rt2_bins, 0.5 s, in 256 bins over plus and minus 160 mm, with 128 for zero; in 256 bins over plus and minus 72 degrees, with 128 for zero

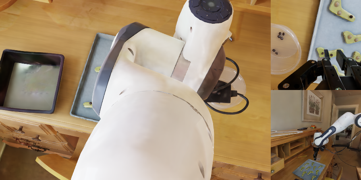R 647 -101 82, 4 1 -100, -7 100 0, 16. Camera 323 -14 843, 36 3 -93, 8 -100 0

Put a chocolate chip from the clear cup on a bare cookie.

0 127 57 127 128 131 138 205
